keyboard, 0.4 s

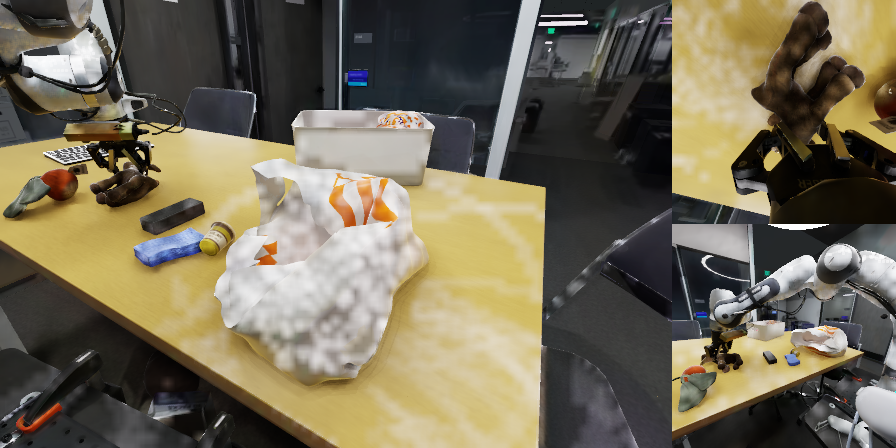R -544 300 849, -4 98 21, -97 0 -22, 52. Camera 336, 1 46 89, 100 -1 0

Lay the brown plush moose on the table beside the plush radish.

> x40
